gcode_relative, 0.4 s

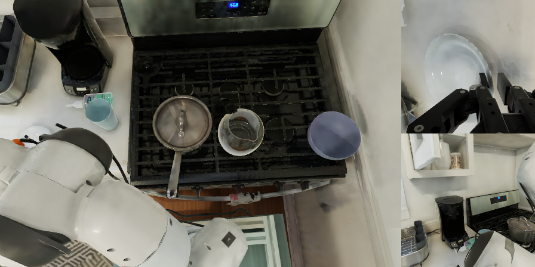R 319 569 64, 62 -9 -78, -78 5 -63, 19. Camera 102 -12 971, 32 -1 -95, -3 -100 0

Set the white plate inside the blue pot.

G91 G1 X0.2 Y-0.1 Z-0.7 A0.3 B0.0 C0.2 S19.0
